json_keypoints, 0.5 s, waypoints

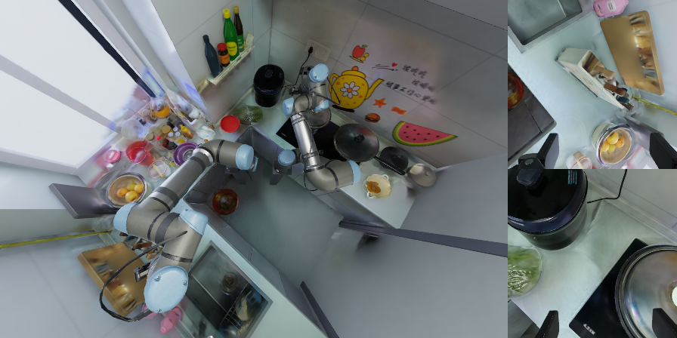R 368 -263 420, 48 2 -88, 3 -100 -1, 87. L -557 348 613, -11 57 -82, -33 76 57, 87. Camera -372 -5 1201, 27 3 -96, 2 -100 -3
{"right": {"points": [310.4, -266.0, 525.4, 366.2, -209.6, 420.6, 369.5, -317.0, 419.6]}, "left": {"points": [-543.7, 280.1, 710.9, -574.4, 388.5, 643.1, -539.0, 307.4, 582.4]}}

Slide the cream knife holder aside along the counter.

{"left": {"points": [-557.2, 286.1, 691.2, -588.7, 393.9, 622.9, -547.9, 314.6, 563.2]}}
